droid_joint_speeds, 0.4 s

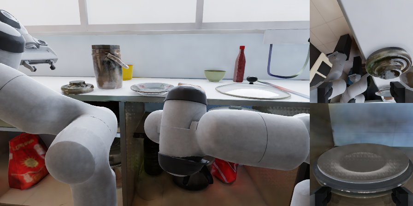R joints -83 -81 113 -118 5 201 125, 589 103 433, 93 4 -37, 4 -100 0, 78. L joints -83 -57 89 -63 20 48 -19, 371 650 776, -20 -66 -72, 95 -30 0, 78. Camera -387 71 839, 96 11 -26, 11 -99 0

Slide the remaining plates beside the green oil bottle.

[0.00, -0.01, -0.01, 0.01, -0.02, 0.00, 0.03, 0.00, 0.00, 0.00, 0.00, 0.00, 0.00, 0.00, 0.00, 0.00]
